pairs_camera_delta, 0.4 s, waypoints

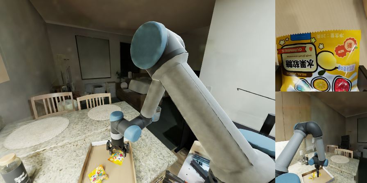R -127 411 612, -3 96 29, 99 7 -12, 79. Camera 694, 3 -96 -29

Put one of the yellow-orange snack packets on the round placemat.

position x=-33 y=-88 z=+112 rotation rx=+0.3 ry=-8.0 rz=-2.5 grip=-1
